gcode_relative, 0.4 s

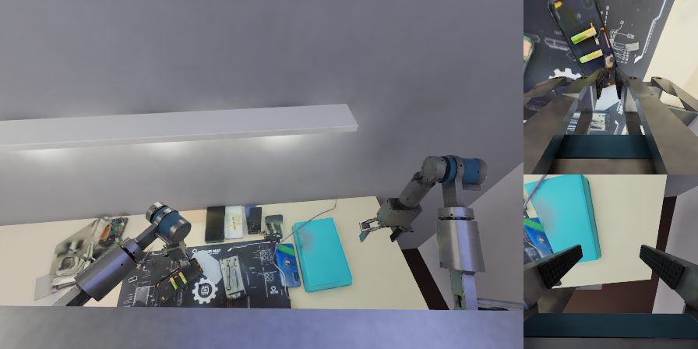R 414 -387 192, -1 -1 -100, 1 -100 1, 92. L 383 259 41, 0 0 -100, 95 31 0, 17. Base. Camera 55 0 958, 64 -1 -77, 1 -100 2

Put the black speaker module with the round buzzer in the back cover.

T2 G91 G1 X-5.0 Y-11.7 Z-6.6 A0.3 B0.3 C2.7 S12.4
